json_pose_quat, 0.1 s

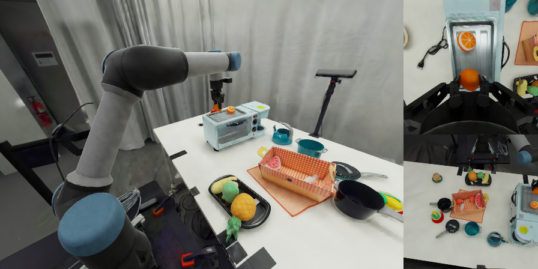R 694 342 271, 1 -1 -100, -25 -97 0, 44. Camera 105 -327 558, 49 73 -48, 80 -60 -10
{"arm": {"position": [0.694, 0.342, 0.271], "rotation": [0.002, 0.992, -0.124, 0.003], "gripper": 0.044}}

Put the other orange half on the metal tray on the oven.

{"arm": {"position": [0.694, 0.342, 0.267], "rotation": [0.003, 0.992, -0.123, 0.001], "gripper": 0.004}}
